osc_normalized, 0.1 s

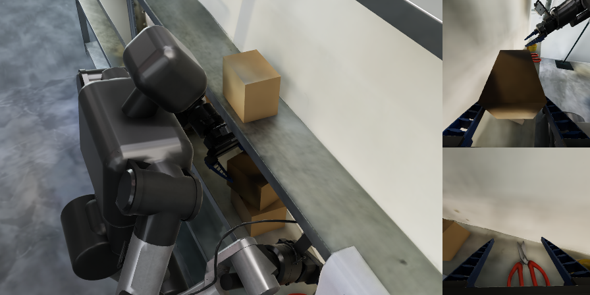R 341 -316 129, 79 20 -58, 25 -97 1, 101. L 296 39 140, 27 -88 -38, -96 -29 0, 94. Camera -175 -914 1163, 29 69 -66, 92 -39 0

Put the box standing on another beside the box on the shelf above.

[0.000, 0.000, 0.000, 0.000, 0.000, 0.000, -1.00, 0.000, -0.011, -0.003, 0.000, 0.000, 0.000, -0.85]
